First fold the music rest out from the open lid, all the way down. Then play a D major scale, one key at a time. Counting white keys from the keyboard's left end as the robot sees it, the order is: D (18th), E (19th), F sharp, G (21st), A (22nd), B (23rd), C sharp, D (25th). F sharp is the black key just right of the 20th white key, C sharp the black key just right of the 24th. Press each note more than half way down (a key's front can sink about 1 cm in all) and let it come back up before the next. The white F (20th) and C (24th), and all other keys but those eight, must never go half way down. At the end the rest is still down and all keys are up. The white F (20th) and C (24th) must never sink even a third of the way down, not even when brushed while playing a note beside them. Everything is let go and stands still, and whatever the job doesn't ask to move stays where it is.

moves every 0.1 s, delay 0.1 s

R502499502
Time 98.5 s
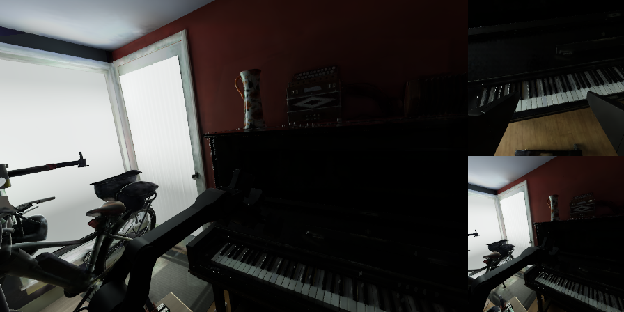C511 R517588393550565557575501433087

R508497509
R517494517501498500500
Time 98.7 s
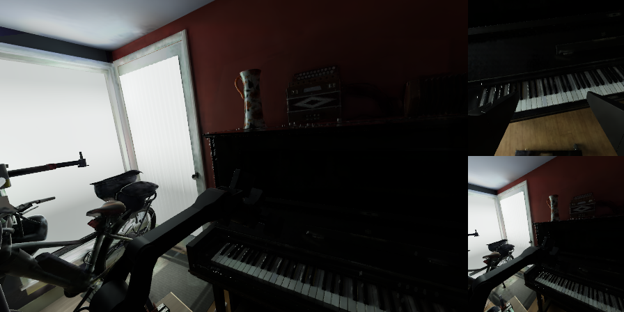C511 R518588395550565557574501433086

R525495526501496500500
R533496532501495499500
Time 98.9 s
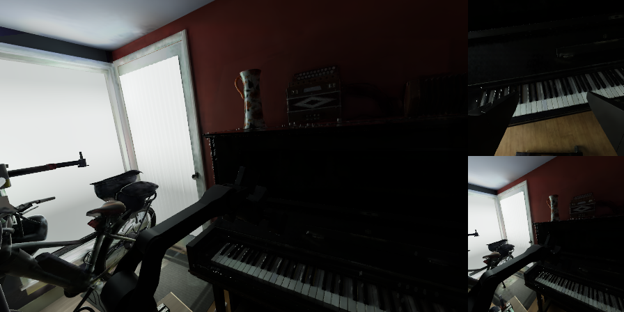C511 R523587399549565559576502435086

R541498536501496499500
R546503540501495499500
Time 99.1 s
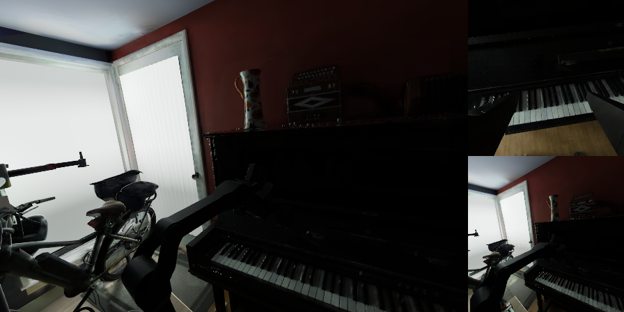C511 R531587407547564561578502437086

R550508541501495499500
R552513540502494499500
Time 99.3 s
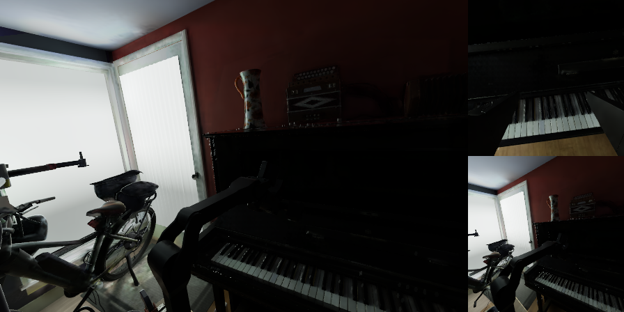C511 R544590417545564563580502441086

R553518536502494499500
R551522532502495498500
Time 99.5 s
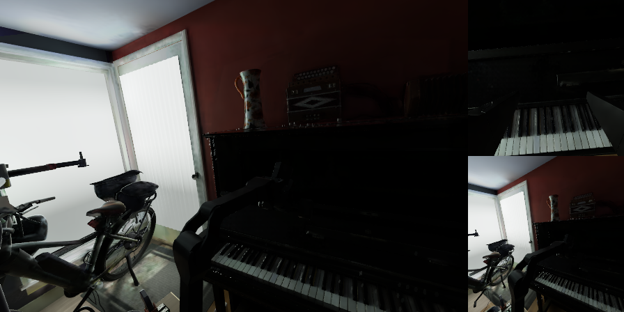C511 R552594423543563565582503443086

R547526527501495498500
R540526523501496498500
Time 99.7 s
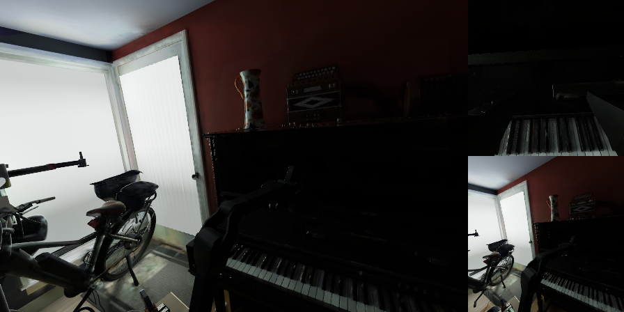C511 R563601429541562567584503446086

R533523518501496498500
R524519512501497499500
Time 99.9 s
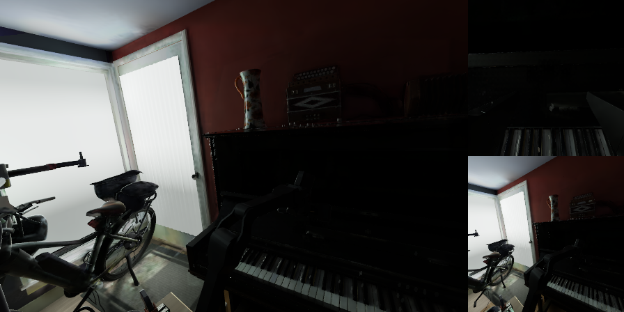C511 R570606432540561568585502448086

R515510506
R506502502
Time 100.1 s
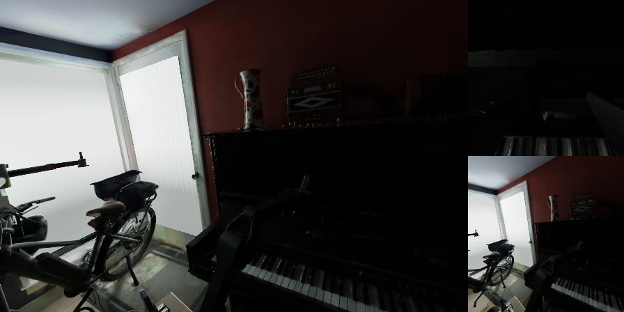C511 R572609433539561569586503449086

R501498501
R499499502
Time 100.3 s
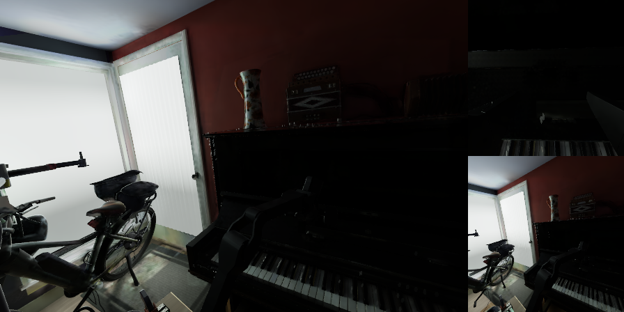C511 R572609433539561569586503449086

R499498501
R500497500
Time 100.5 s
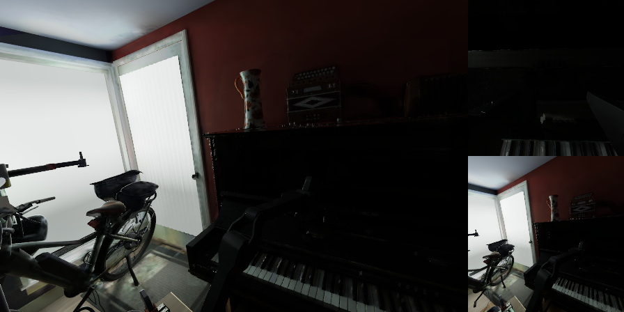C511 R572608433539561569586503449086

hold
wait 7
R502505503500500500460
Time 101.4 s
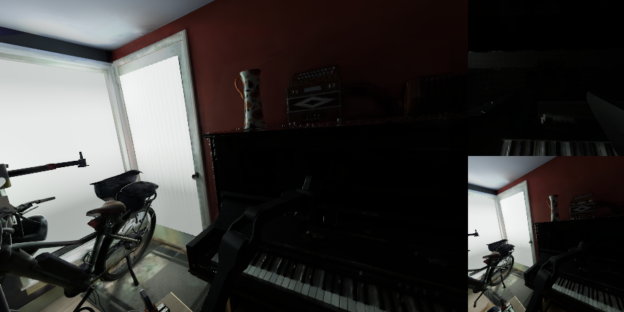C511 R572608433539561569586502449079

R503510506500500500460
R505514506500500500460
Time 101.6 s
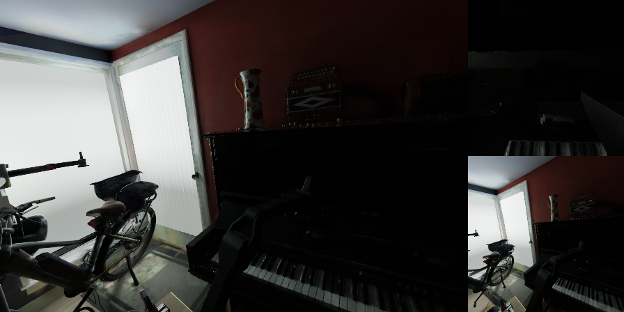C511 R573610435539561569586502449039

R505514506500500500460
R505513506500501500472
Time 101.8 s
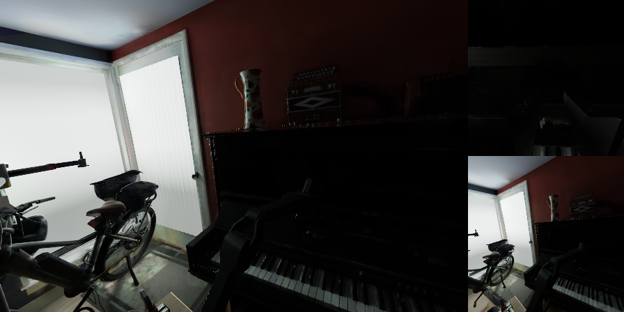C511 R574613436539561569586502449007

R505514507500501500486
R504510504
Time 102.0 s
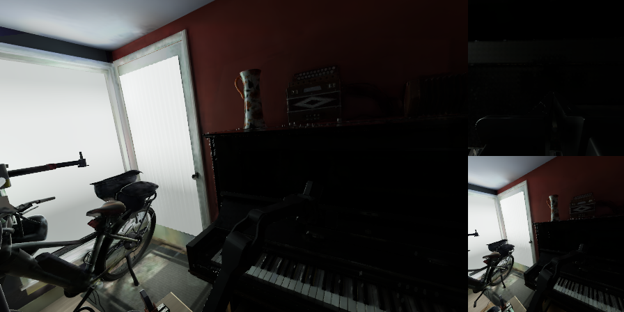C511 R575616437540561569586502449000

R502511504
R502513504
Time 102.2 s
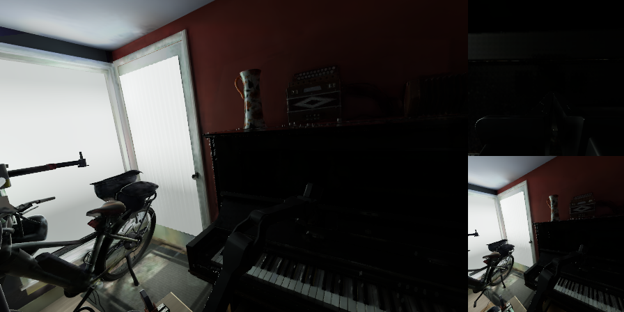C511 R575617438540560569586502449000

R501512501
R499511498
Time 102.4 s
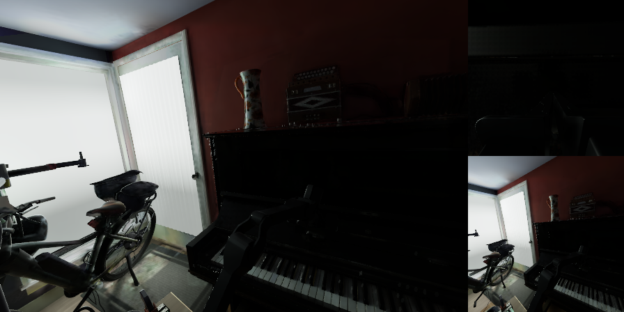C511 R575620438540561569586502449000

R497509496
R496508495
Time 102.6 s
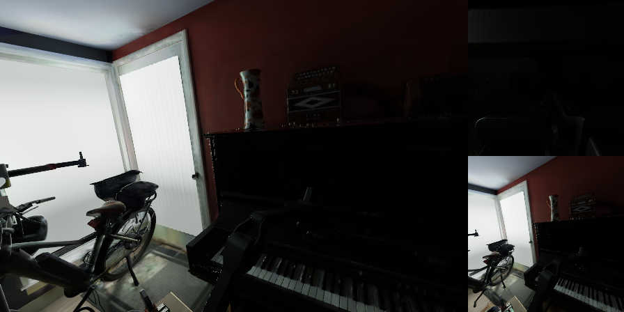C511 R575621437540560569586502449000

R495503494
R495499492
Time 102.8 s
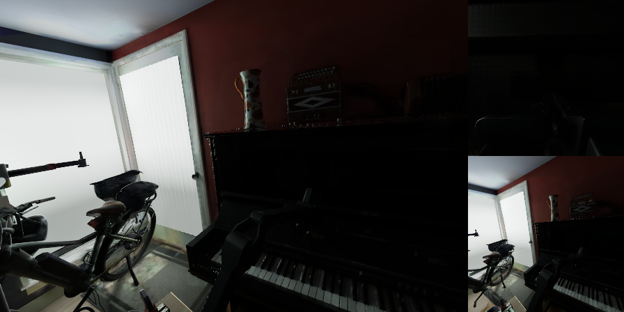C511 R574620436541559570586502449000

R494500489
R493502488
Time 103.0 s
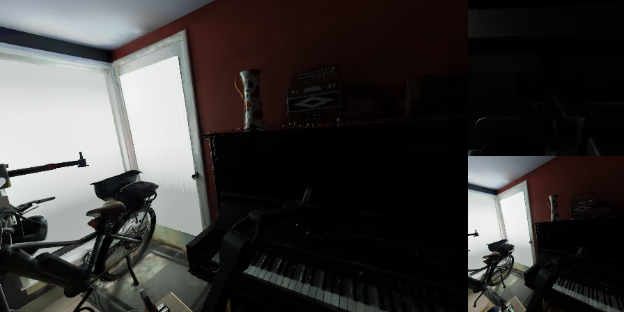C511 R573619434541559569586502448000

R493504487
R492504488
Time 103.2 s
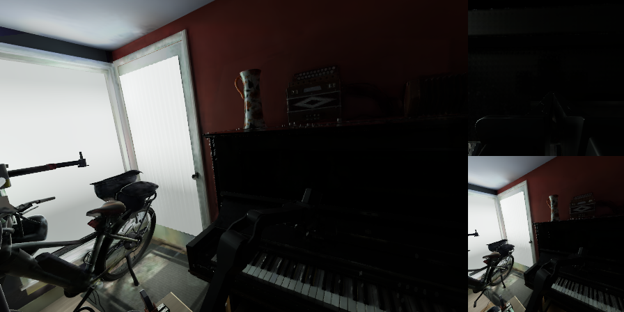C511 R571619431540560569586502448000

R493508488
R492509488
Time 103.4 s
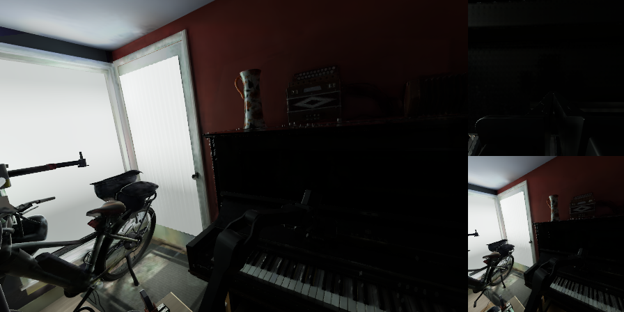C511 R570619429540560569586502448000

R494507492
R496510493
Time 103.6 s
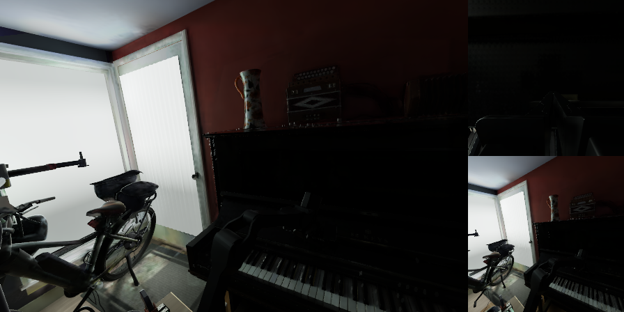C511 R569621427540560569586502448000

R496512492
R496512493
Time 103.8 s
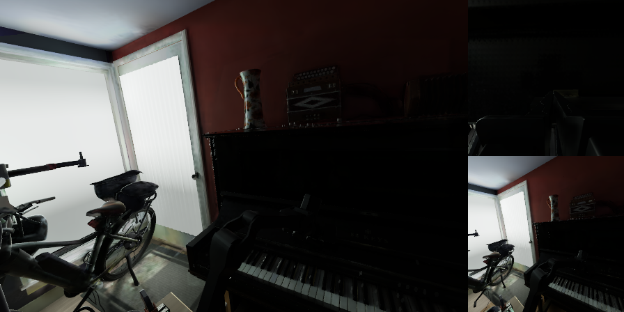C511 R568624426540561569585503448000

R498509497
R499509500
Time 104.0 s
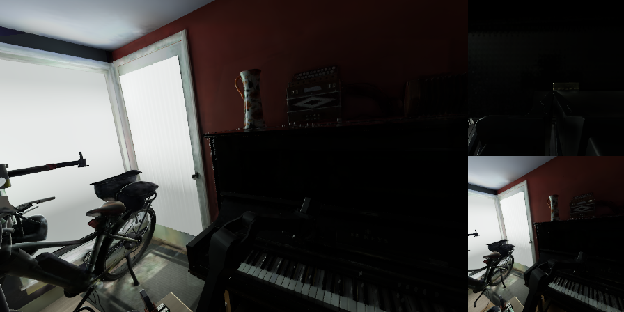C511 R568625425540560569585502448000

R500511500
R500511500
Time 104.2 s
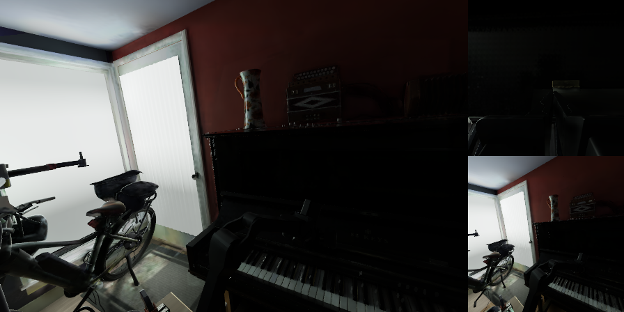C511 R568626425540560569585502448000

R500509500
R493496490
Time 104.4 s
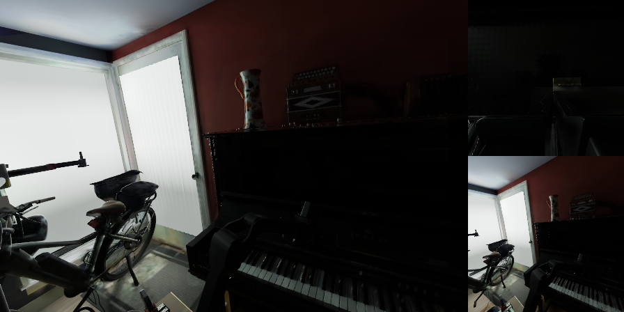C511 R568627425540560569586502448000

R486486479
R490490484
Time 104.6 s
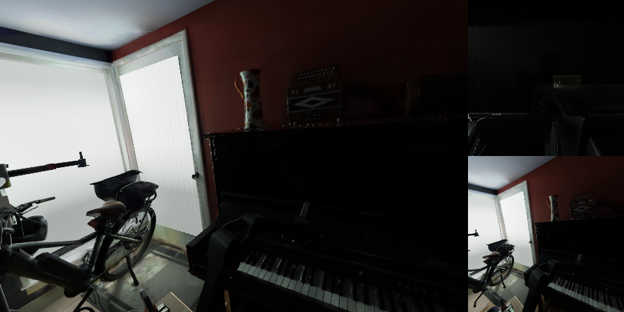C511 R565625421540560569585503448000

R496497495
hold
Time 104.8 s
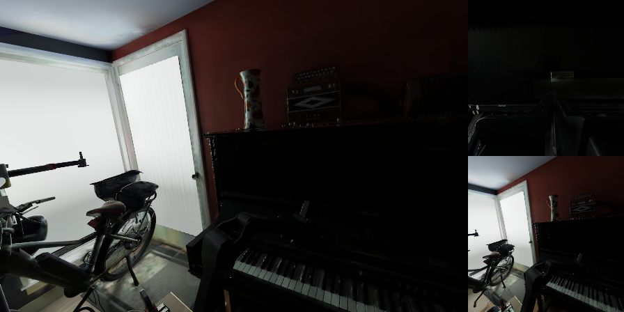C511 R564624420540560569586502448000

hold
R500502499
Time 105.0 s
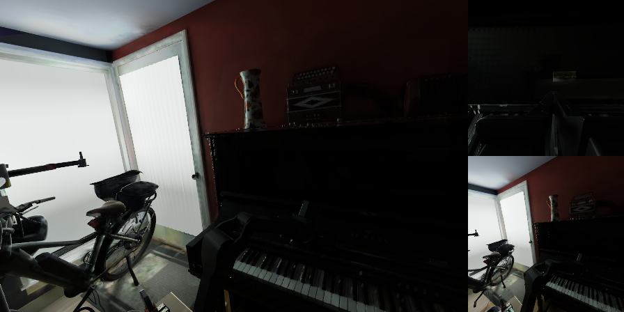C511 R564624420540560569586502448000

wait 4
R493518487493500504500
R476557454478501513500
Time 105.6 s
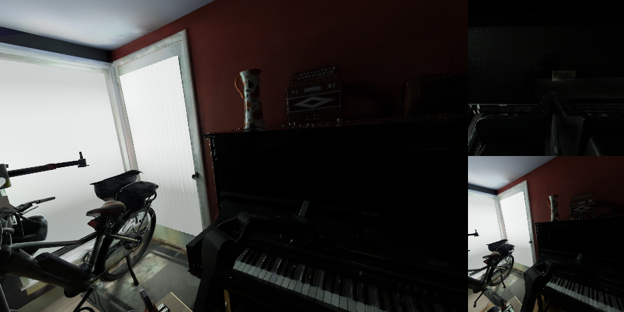C511 R563626419539562568586503448000

R456582426467500520500
R457565434472499518500
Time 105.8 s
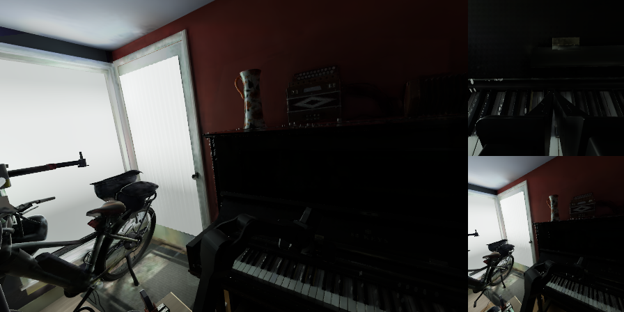C511 R553645400526584547585502448000

R477529468487499509500
R495503494
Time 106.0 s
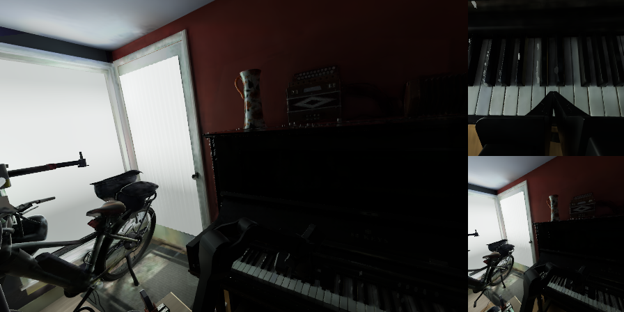C511 R549649395522589541586503449000

R501498501
hold
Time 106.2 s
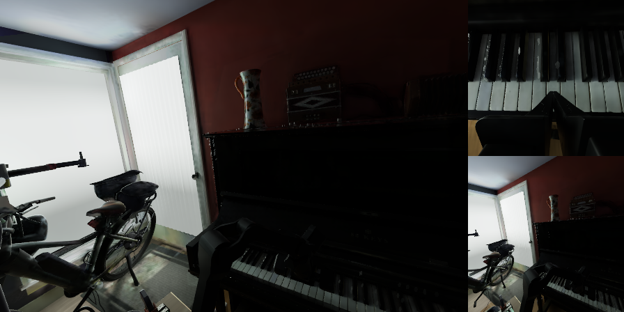C511 R549649395522588541586502449000

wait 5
R501505500
R501512500
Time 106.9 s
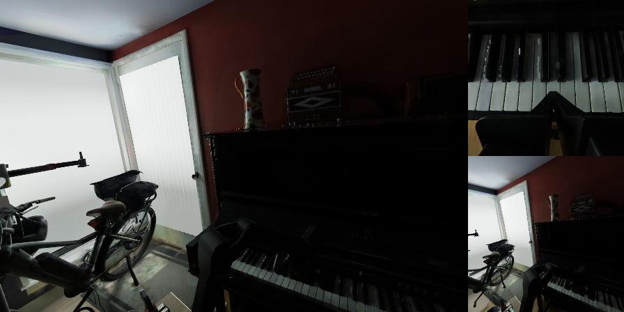C511 R549649395523588542586502449000

R502515499
R501513499
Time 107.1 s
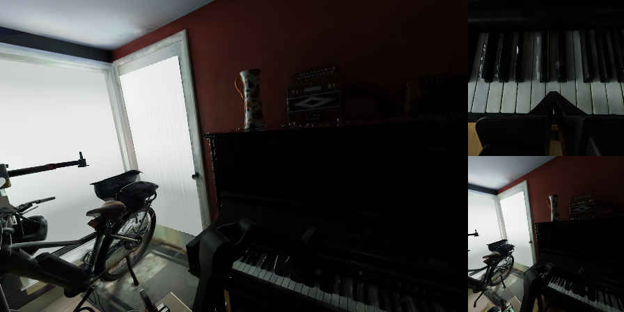C511 R549652395523588541586502448000

R501512499
R501514499
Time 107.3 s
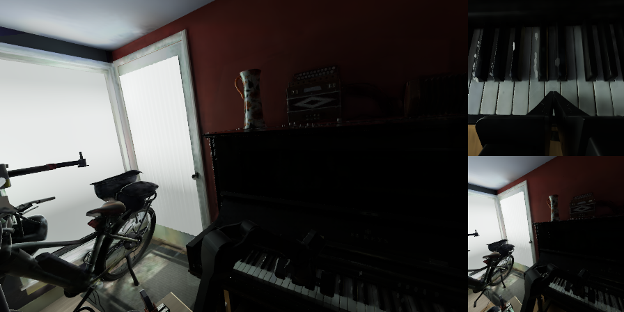C511 R550655395523588542586502448000

R500514499
R500509500
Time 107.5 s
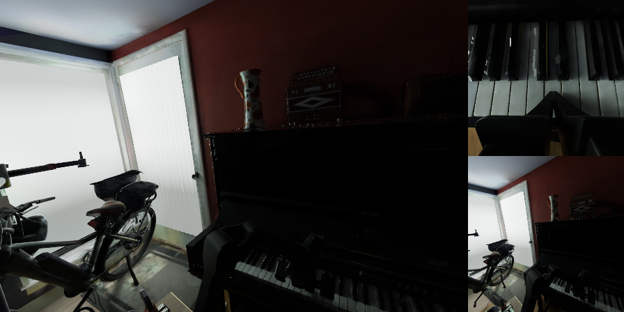C511 R550657395523588542586502448000

R500507500
R500493499
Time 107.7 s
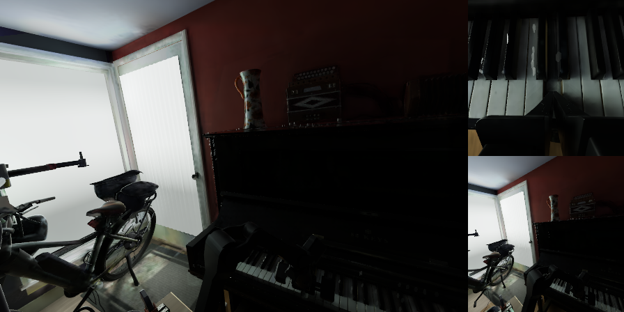C511 R550658395523588542586502448000

R501480499
R506484496
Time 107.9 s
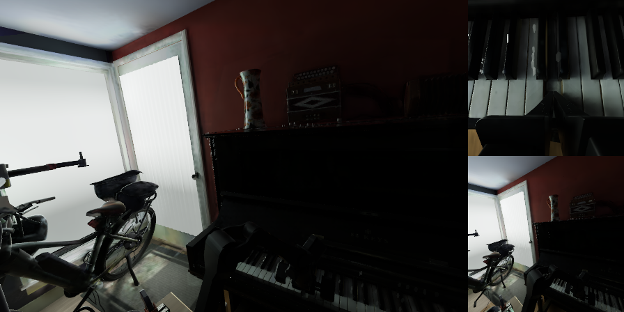C511 R550654395522588541586503448000

R510495493
R513501492
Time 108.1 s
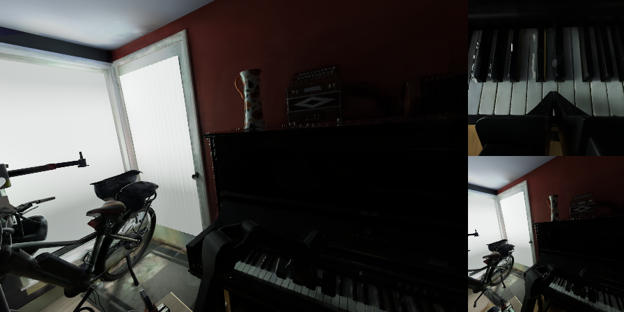C511 R552653393523588542585503448000

R511502493
R506507496
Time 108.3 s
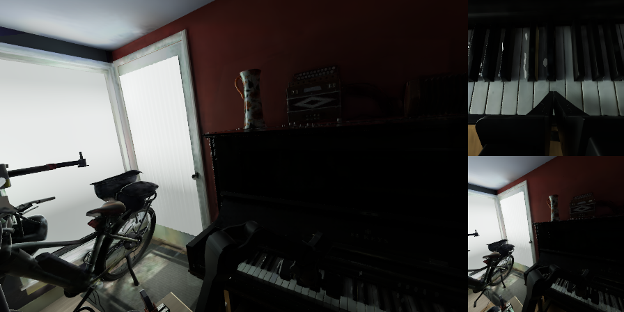C511 R554653392523588542585503448000

R502513499
R500515500
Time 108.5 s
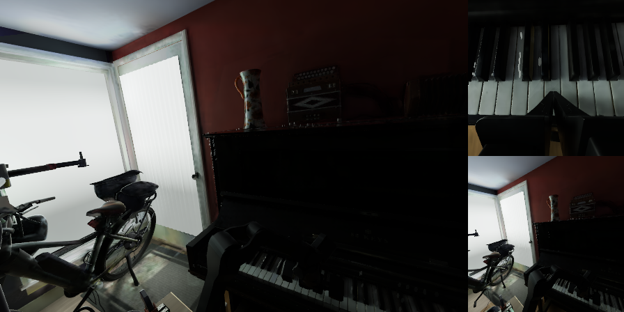C511 R555655392523588542585503448000

R500511500
R500508499
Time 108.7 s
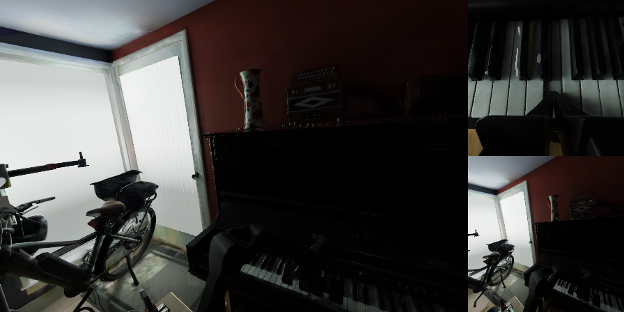C511 R555658392523588542585503448000

R502487500
R504468501
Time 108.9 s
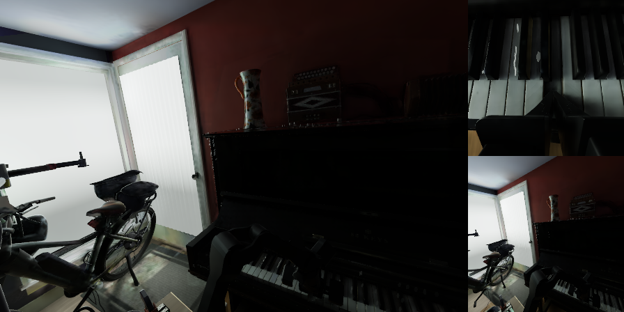C511 R555657392522588542585503448000

R509473503
R513491503
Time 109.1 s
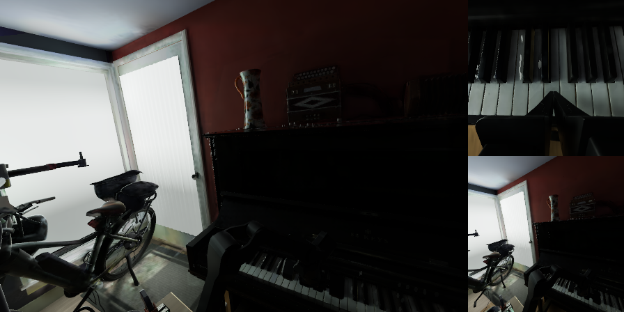C511 R556649393523588542586503448000

R514503505
R514501504
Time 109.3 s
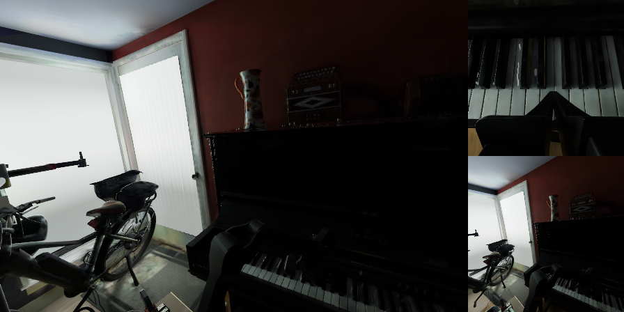C511 R560650394522588542585503448000

R513501505
R514500504
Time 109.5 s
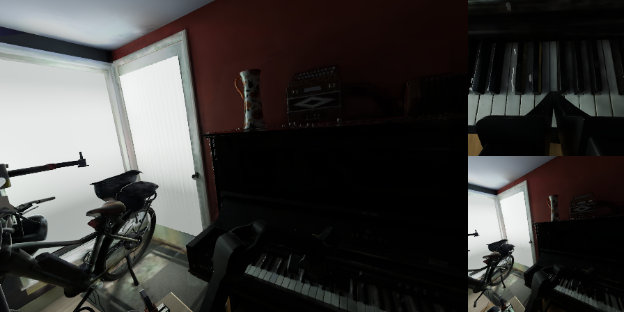C511 R562650395522588542586503448000

R514501504
R513501504
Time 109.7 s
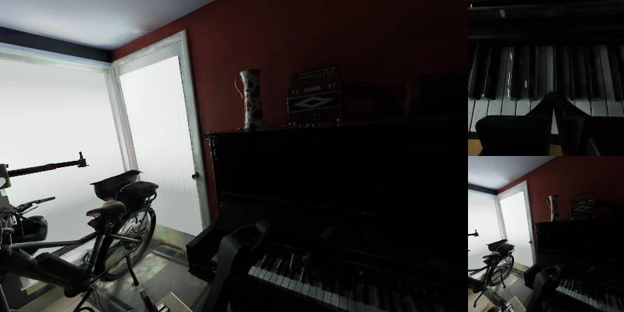C511 R565650396522588542585503448000

R508506503
R503512501
